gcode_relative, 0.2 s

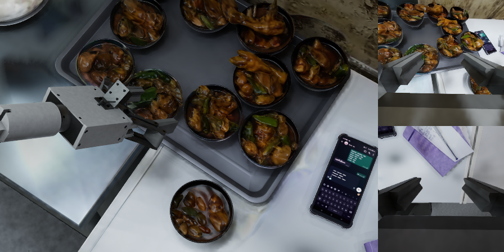R 406 -474 178, 3 1 -100, 0 -100 -1, 74. L 511 82 133, 62 -30 -73, -25 -95 18, 72. Camera 236 -162 1043, 29 19 -94, 55 -84 0

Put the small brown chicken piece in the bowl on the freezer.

T2 G91 G1 X3.5 Y2.2 Z-5.0 A0.0 B0.0 C0.0 S73.8
